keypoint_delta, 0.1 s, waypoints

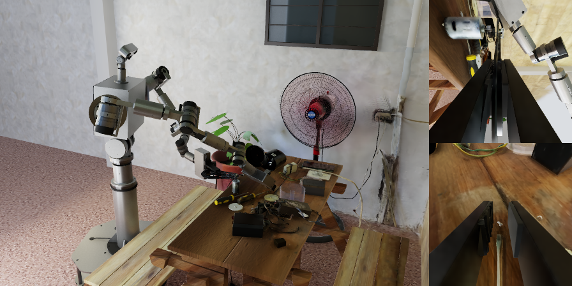R 277 846 1697, 59 66 47, 62 0 -78, 18. L 9 780 1730, 59 0 -81, 0 -100 0, 6. Camera 875, 0 34 94, 100 0 0

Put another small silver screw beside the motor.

R500505500504499496499498503 L502500501498506499498494499
